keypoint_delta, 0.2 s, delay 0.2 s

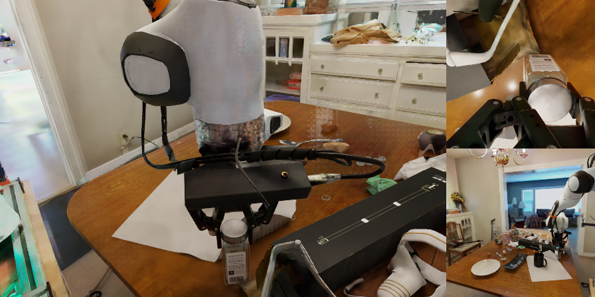R -3 336 337, -1 100 0, -100 -1 -9, 44. Camera 420, -3 46 89, 100 6 0

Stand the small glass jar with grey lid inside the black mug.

R495400514461500496541501505
